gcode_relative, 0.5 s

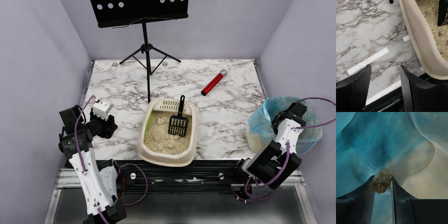R 176 -463 86, 25 -25 -94, -68 -73 1, 25. L 179 288 235, 72 -39 -57, -47 -88 0, 47. Camera -161 42 950, 48 0 -88, 0 -100 0

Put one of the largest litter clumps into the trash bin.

T1 G91 G1 X-2.2 Y2.3 Z-13.1 A0.9 B0.5 C0.4 S18.6
T2 G91 G1 X0.0 Y0.0 Z0.0 A0.0 B0.0 C0.0 S47.1
